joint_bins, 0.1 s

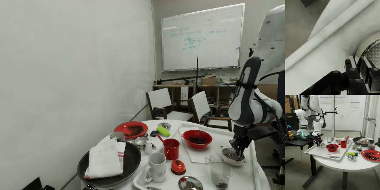R joints -18 26 -3 -151 31 177 -11, 347 -182 33, 1 0 -100, 64 77 1, 8. Camera 390 579 527, 56 -79 -24, -83 -56 -7

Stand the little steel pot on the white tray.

128 128 128 128 128 128 128 84
